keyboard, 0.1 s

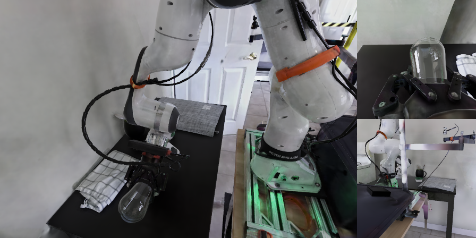R -148 536 322, -28 56 -78, -94 -1 33, 81. Camera 572, -2 56 83, 100 3 0

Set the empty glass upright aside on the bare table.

> x40
